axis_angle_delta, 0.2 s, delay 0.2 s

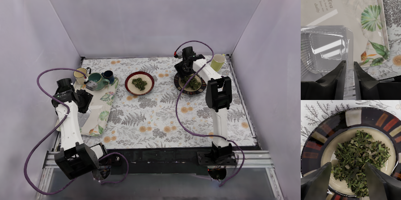R 524 -182 73, 47 12 -87, 48 -87 14, 52. L 229 387 181, 49 -4 -87, -40 -90 -18, 11. Camera -183 28 944, 51 2 -86, 0 -100 -2

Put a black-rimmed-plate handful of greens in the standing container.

right gripper: 5.1
left position: -1.3 -0.3 -0.8; rotation: 0.01 0.75 0.66 4.8; gripper: 0.4
